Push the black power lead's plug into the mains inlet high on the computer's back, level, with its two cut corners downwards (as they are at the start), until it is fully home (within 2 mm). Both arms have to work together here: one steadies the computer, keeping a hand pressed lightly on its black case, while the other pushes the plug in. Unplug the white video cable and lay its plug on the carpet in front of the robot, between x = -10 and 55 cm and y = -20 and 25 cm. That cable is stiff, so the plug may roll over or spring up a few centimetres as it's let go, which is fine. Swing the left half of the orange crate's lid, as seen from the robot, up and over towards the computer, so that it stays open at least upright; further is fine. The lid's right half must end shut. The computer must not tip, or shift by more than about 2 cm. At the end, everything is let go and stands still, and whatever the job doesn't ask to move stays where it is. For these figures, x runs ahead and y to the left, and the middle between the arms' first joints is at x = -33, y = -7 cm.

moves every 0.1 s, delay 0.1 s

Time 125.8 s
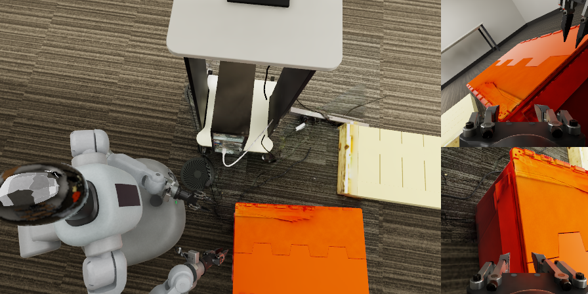C576 R512835208556579525582444490031e405766124 L498829251591524466459555427051e347808322

R506507506490492499500e520515507 L520507469506507499500
R506507508491492500500 L521509469506506499500
R506508507490491500500 L521507469506506499500
R507508504490492499500e518508505 L519508471505506499500e541508504
R504509503492494500500e508517510 L516507475504505499500e539506509
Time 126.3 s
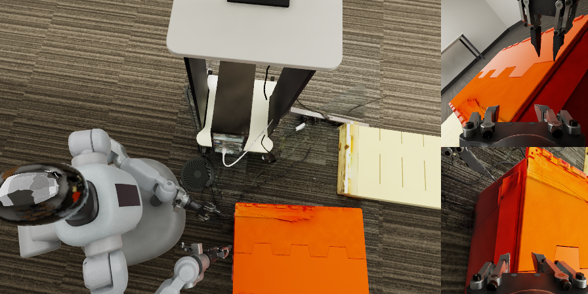C576 R517837211555581519580442513031e416770126 L508832236588525459453563438051e365815321

R503508506496496500500 L513507480505505499500
R504506505497497500500 L510506484504504500500
R502505502497498500500e498517510 L507503489502502500500
R503506501e493523513 L505503491501502500500e517500506
R504508503500499501500 L504503491e518499509
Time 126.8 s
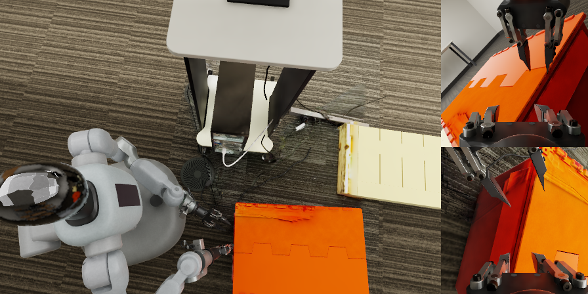C576 R519839211555582515579443523031e419776130 L514834229585527456450567444051e377816323

R506507501 L505503494502502499500
R505506500e493520513 L502503493
R503507500e489524517 L503503495502501500500
R504506502 L501501495e511499506
R505505500 L500500498e510498508
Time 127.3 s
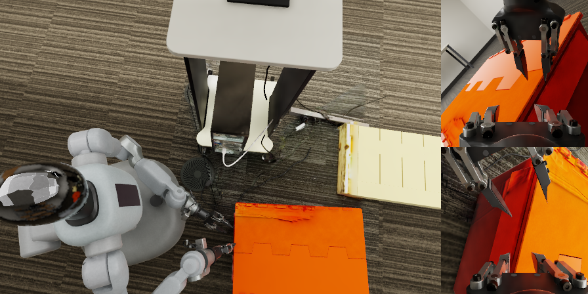C576 R521842212555582515579443524031e416785136 L516835225585527454449568447051e383816325

R504505499e493516513
R501504500e492514511
R500502501
hold
hold
